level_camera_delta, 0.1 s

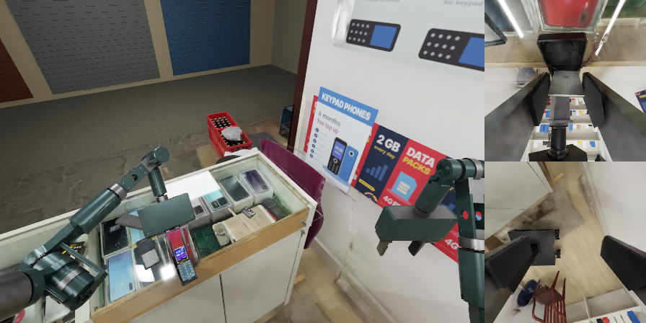R 429 585 364, 2 100 -2, 100 -2 -1, 80. L -197 640 402, 31 76 -57, 88 0 47, 34. Base. Camera 688, 0 60 80, 100 0 0

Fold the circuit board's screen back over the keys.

R500500500500500500500 L501495494517500509493 B500500500
